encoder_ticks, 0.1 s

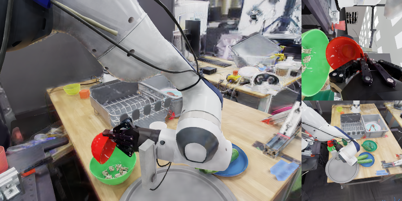R joints -36 54 6 -91 26 59 -73, 371 -71 183, -58 82 1, 0 -1 100, 6. Camera 231 -523 502, 51 75 -43, 81 -59 -6
1640,2663,2114,1010,2343,2718,1218,6

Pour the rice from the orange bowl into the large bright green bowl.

1636,2666,2117,1027,2356,2693,1234,0
